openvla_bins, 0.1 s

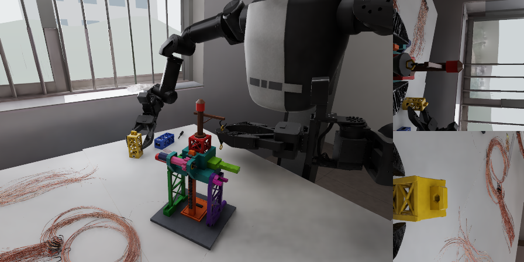R -261 69 987, -20 78 -60, -97 -9 21, 60. L 69 2 550, -89 -12 44, 46 -32 83, 47. Camera 479, 1 -93 -38

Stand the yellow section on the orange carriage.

128 128 128 128 128 128 80 128 128 128 128 128 128 132
